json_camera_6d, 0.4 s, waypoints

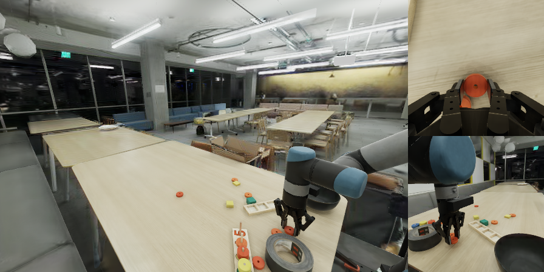R 315 334 601, 2 97 26, 58 20 -79, 34. Camera 511, -1 -97 -26
{"arm": {"position": [0.315, 0.334, 0.601], "rotation": [0.815, -0.164, 0.556, 0.579, 0.200, -0.790], "gripper": 0.034}}

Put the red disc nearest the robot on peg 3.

{"arm": {"position": [0.269, 0.271, 0.563], "rotation": [0.688, -0.195, 0.699, 0.725, 0.171, -0.667], "gripper": 0.000}}
